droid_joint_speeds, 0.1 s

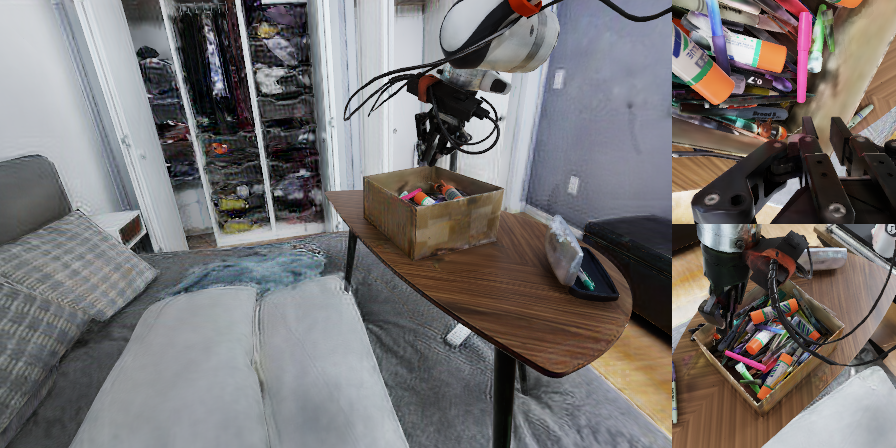R joints -28 12 31 -107 1 140 64, 702 33 139, 35 11 -93, 82 45 36, 18. Camera 47 463 315, 88 -26 -40, -31 -95 -4

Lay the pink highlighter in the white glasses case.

[0.09, 0.26, -0.05, 0.11, -0.04, -0.09, 0.12, 0.79]
